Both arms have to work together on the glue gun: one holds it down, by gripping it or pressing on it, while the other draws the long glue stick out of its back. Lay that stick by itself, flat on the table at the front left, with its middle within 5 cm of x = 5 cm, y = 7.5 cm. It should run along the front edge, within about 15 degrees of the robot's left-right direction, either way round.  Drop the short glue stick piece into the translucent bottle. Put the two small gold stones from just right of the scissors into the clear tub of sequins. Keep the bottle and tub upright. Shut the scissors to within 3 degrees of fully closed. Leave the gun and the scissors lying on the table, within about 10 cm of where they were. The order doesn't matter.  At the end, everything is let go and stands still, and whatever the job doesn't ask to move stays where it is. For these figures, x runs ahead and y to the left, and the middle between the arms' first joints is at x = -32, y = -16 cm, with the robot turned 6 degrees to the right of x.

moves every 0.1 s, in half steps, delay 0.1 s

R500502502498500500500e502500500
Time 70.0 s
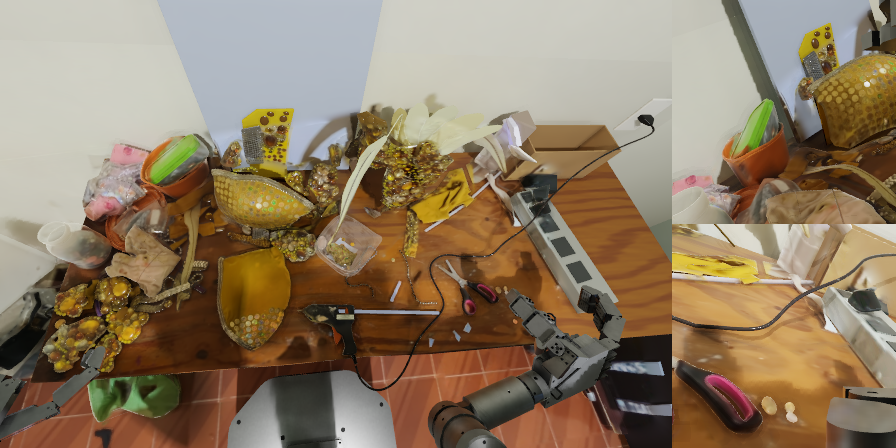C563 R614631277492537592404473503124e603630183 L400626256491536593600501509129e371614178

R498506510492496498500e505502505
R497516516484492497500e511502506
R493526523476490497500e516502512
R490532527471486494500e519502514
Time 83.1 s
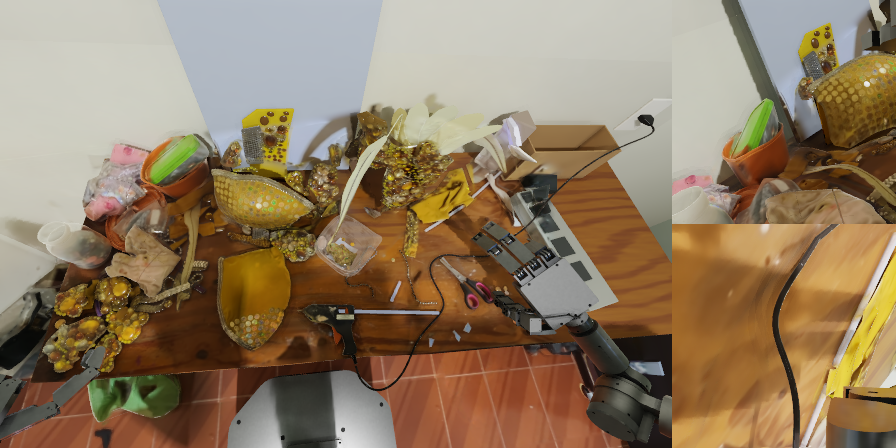C563 R609649301488585551520552417122e675595208 L400626256491536593600501509129e371614178

R512504521
R511506523
R513508525
R513506525e489500524
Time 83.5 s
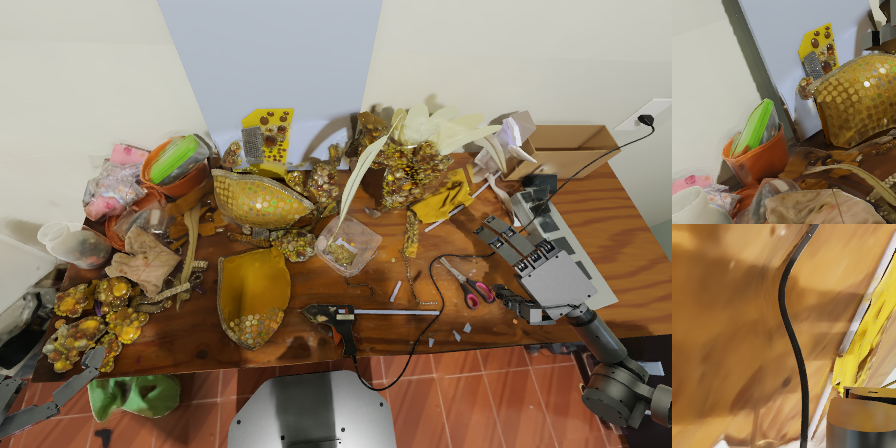C563 R613651306488585551520552417122e673596211 L400626256491536593600501509129e371614178

R511506523e491500525
R512504521
R506514511
R501522504
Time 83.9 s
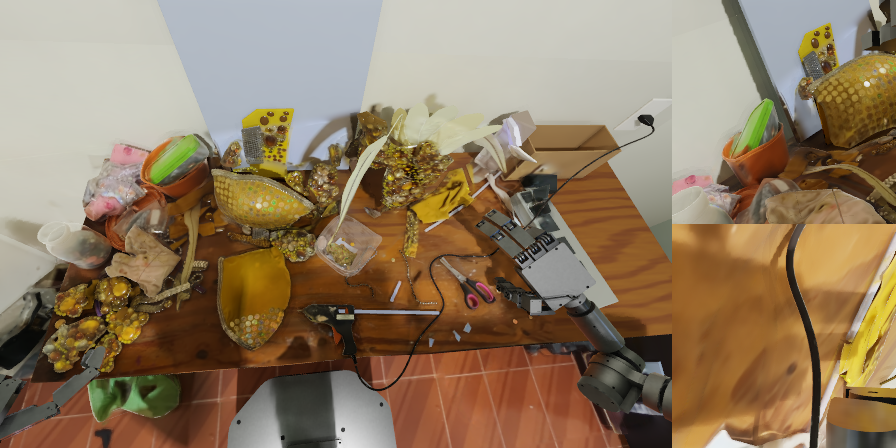C563 R615653310488585551520553417122e670597215 L400626256491536593600501509129e371614178

R498526500
R498522500
R503510488
R507502477
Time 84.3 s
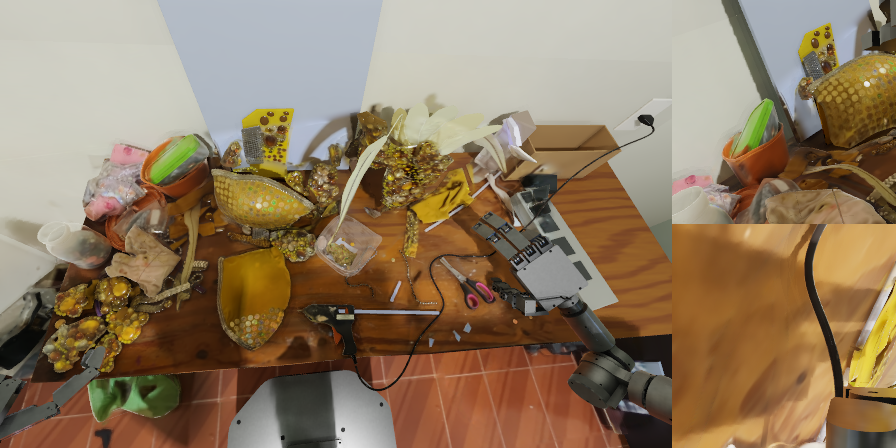C563 R614656309488584552520554418120e668600215 L400626256491536593600501509129e371614178

R506504471
R508502473
R510502473
R510502472
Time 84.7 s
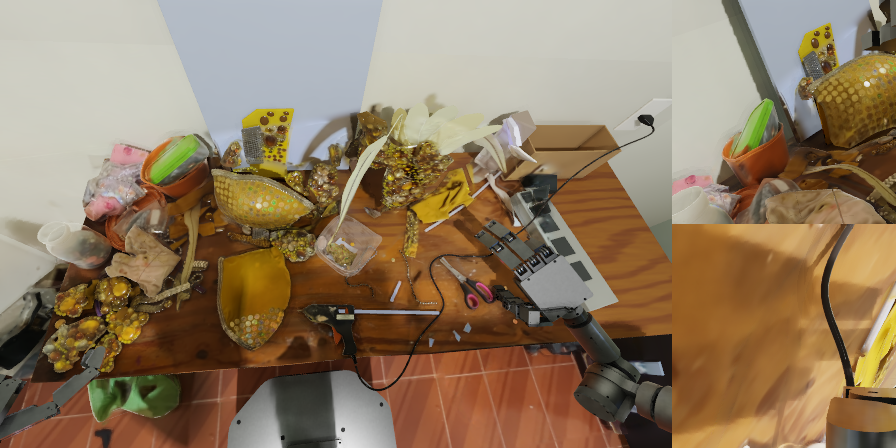C563 R616656304487584552520554418119e670599212 L400626256491536593600501509129e371614178

R508502471
R504502482
R508500492498510502500
R513500495498522502500
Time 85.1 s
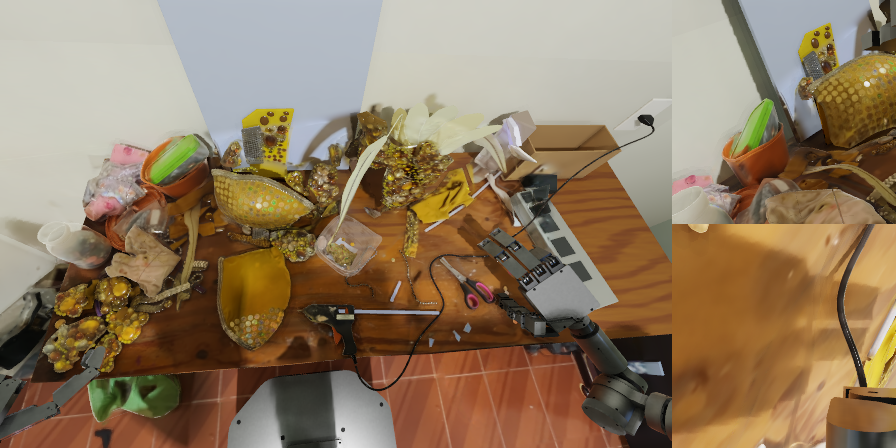C563 R618656300489585552517553417120e673598209 L400626256491536593600501509129e371614178

R516504491498526500500
R514506491498526500500
R512504490498526502500
R512502490500528502500
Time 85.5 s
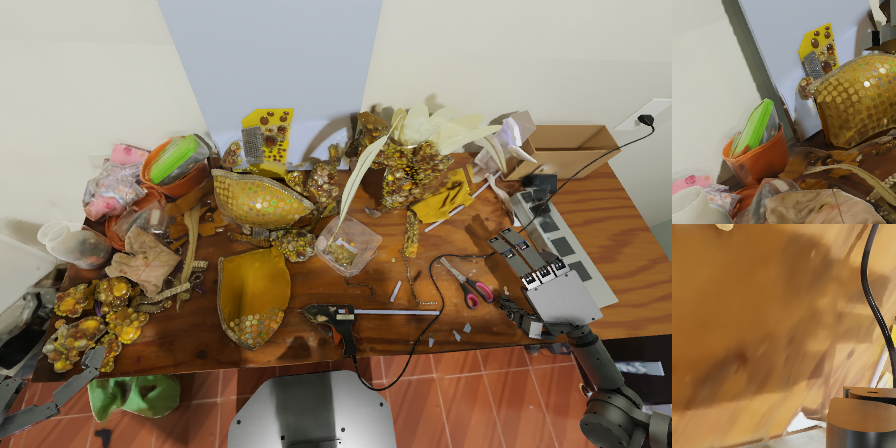C563 R621656299500585553501553415121e674599203 L400626256491536593600501509129e371614178

R513502488500528502500
R513504487498526502500
R513504487498526502500
R511502488500526502500
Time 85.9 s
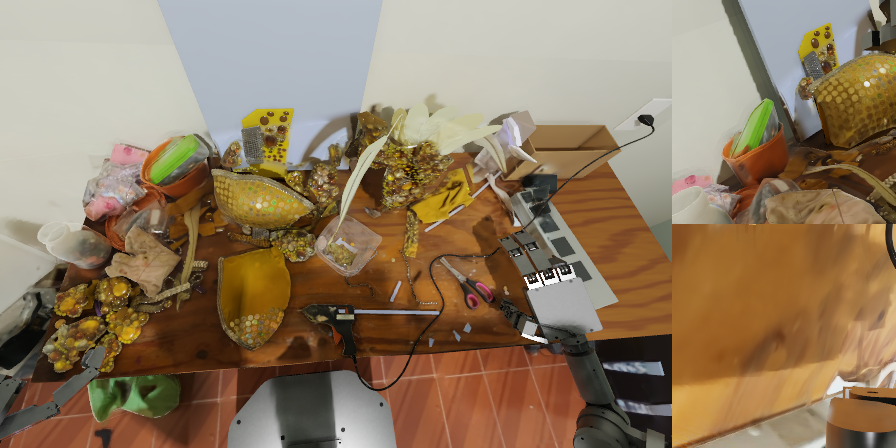C563 R624656296510585552484553417121e672603197 L400626256491536593600501509129e371614178

R509502488500526502500
R509502488500526502500
R509502486500528502500
R509502486498528502500
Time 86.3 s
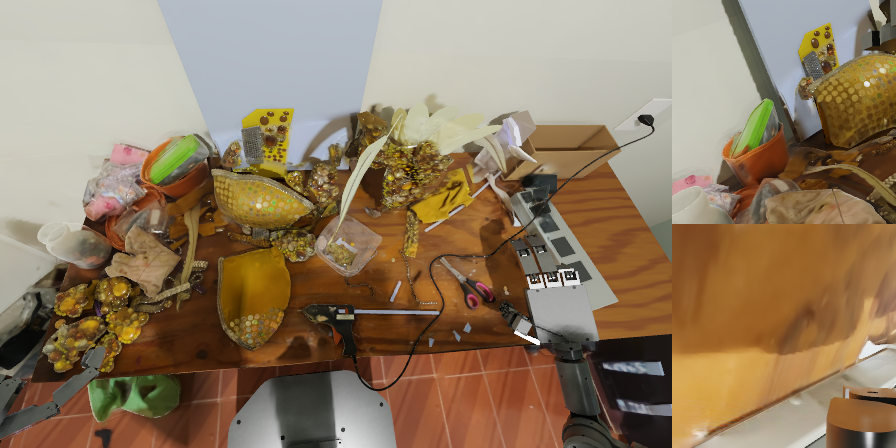C563 R626656294521584550468554422121e667609191 L400626256491536593600501509129e371614178

R507502485500526502500
R507502485500526502500
R496502481500518502500
R489502475500510502500
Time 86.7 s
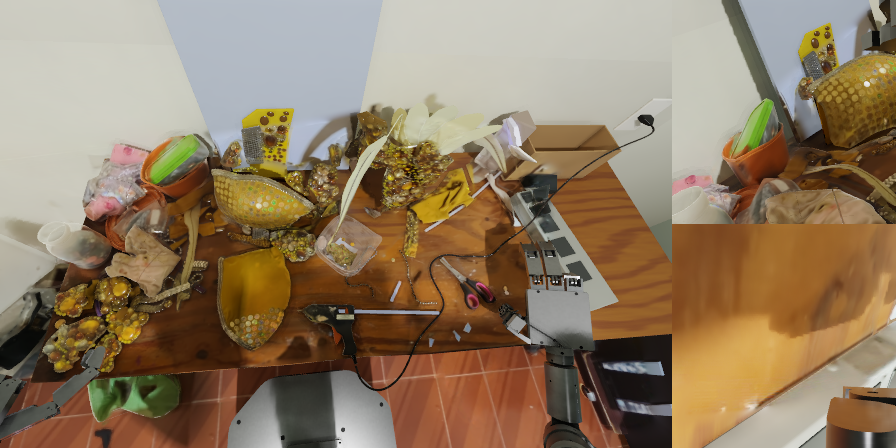C563 R627656291529585545455553429120e661615186 L400626256491536593600501509129e371614178

R487502475500506500500
R487502475500506500500
R485500474500508500500
R486502472500508502500
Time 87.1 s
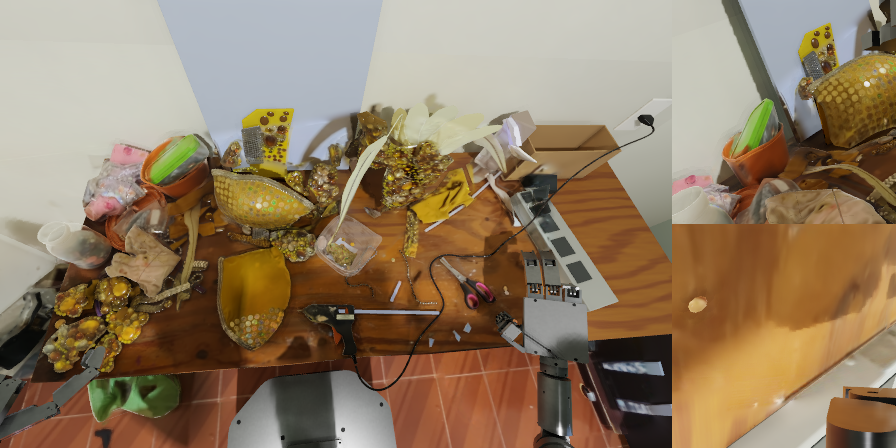C563 R625656285532584544451554431120e657617183 L400626256491536593600501509129e371614178

R485502474
R486500479
R488500481
R488502481
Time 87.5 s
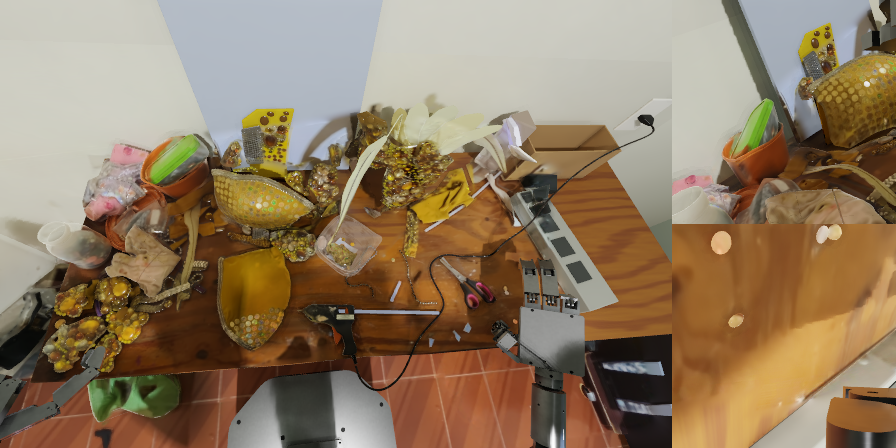C563 R622656281531585543450553432120e655619179 L400626256491536593600501509129e371614178

R489502483
R491500486
R491500486
R491502486
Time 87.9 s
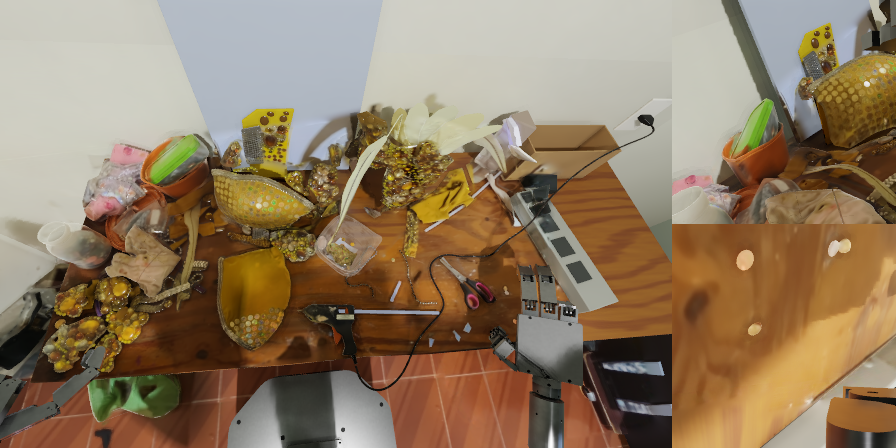C563 R620656277531585543450553432120e654619177 L400626256491536593600501509129e371614178

R492502488
R495500493
R495500497500494500500
R492500498500488500500
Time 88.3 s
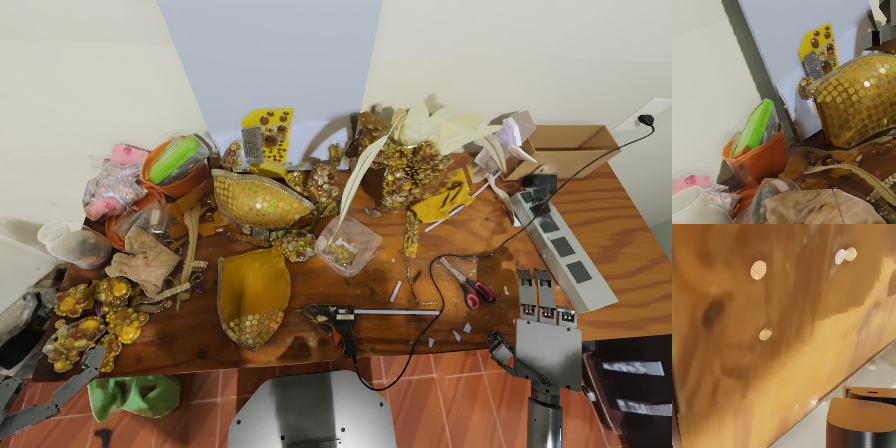C563 R618656276530585543450553431120e654619177 L400626256491536593600501509129e371614178

R492502498498488500500
R496490499498492500500
R500478502
R501476504
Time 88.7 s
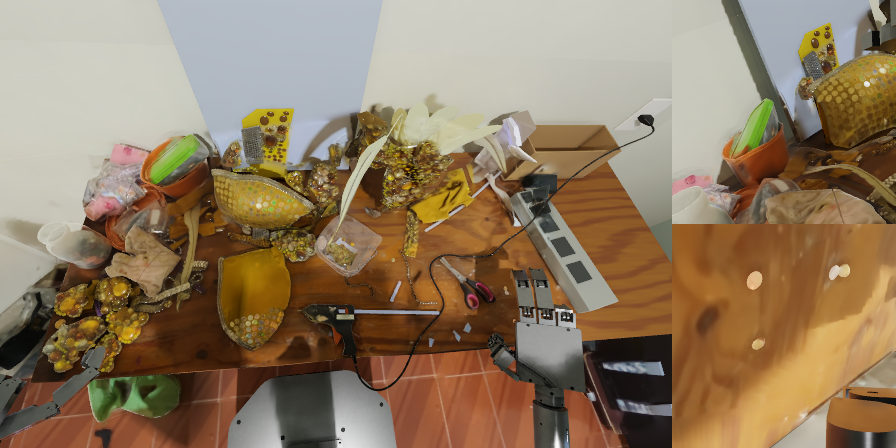C563 R617654276528585545455553428122e658617177 L400626256491536593600501509129e371614178

R502488502
hold
hold
hold
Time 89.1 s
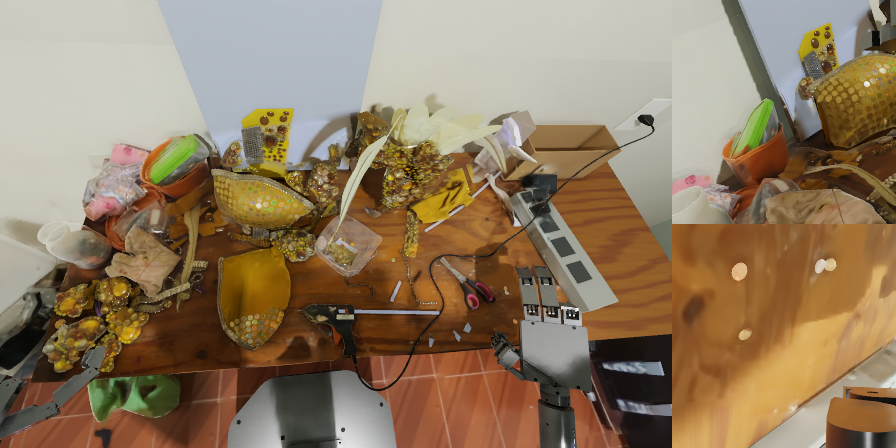C563 R618653276528585544455552428122e659615177 L400626256491536593600501509129e371614178

R494502490502492502486
R488504481503484505486
R487506477503482503505
R490506481502486502500
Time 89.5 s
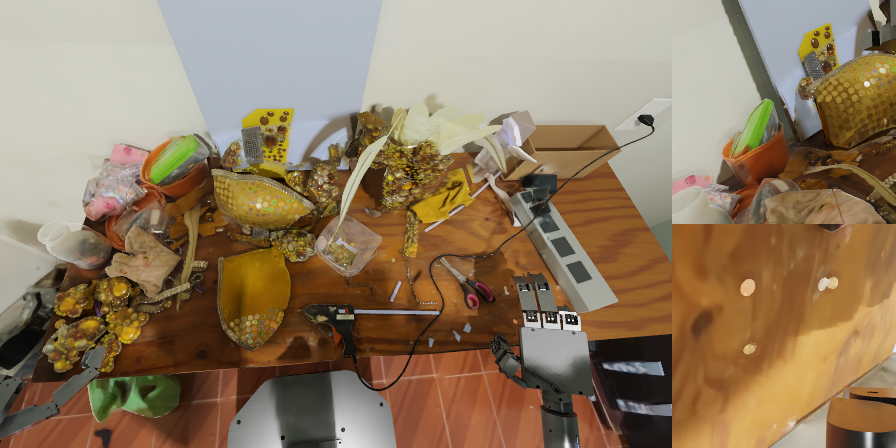C563 R615654273521585548460552424106e662613177 L400626256491536593600501509129e371614178

R488506481502486502487
R486504479503482503487
R487506477503480503500
R490504481503486503500e510490492
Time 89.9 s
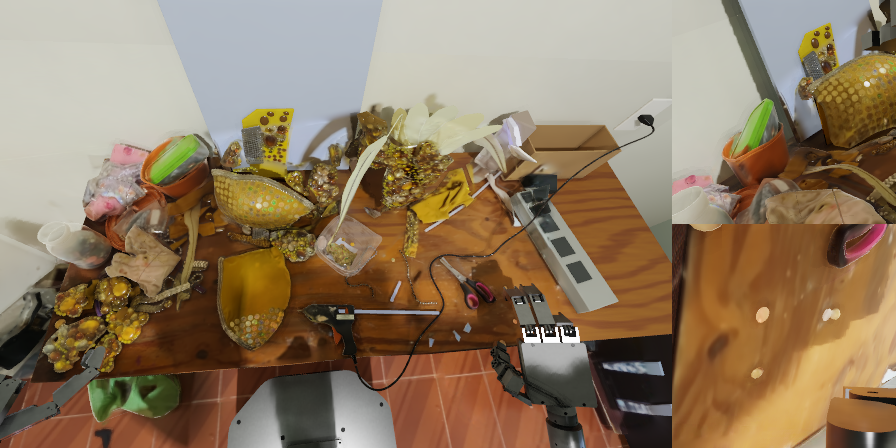C563 R612655269512585551468552421091e666610178 L400626256491536593600501509129e371614178

R489508483503484505486e510490494
R488514481503478505486
R491514484503478503500
R491512484503478505488
